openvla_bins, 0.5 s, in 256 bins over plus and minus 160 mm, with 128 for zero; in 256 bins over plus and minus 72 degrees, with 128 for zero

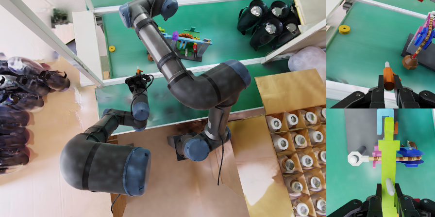R -84 -465 850, -14 16 98, -11 98 -18, 18. L -143 -200 880, -15 -73 67, 95 -30 -11, 15. Camera 994, 8 -15 -99

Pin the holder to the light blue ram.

128 128 132 128 128 128 0 199 51 136 159 164 136 0
